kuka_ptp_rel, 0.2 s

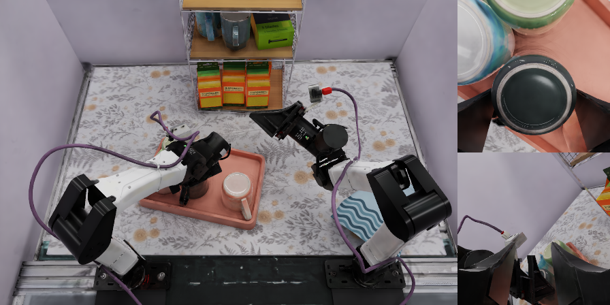R joints 25 94 36 76 -25 57, 344 -32 258, 59 76 28, 65 -24 -72, 42. L joints -43 87 58 -47 -32 -66, 258 151 89, 52 26 -81, 46 -89 0, 90. Camera -185 26 975, 50 2 -86, 0 -100 -3

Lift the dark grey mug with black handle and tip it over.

R: GRIP(42.2)
L: PTP_REL {A1 -0.06, A2 0.06, A3 -0.03, A4 0.06, A5 -0.01, A6 -0.07}
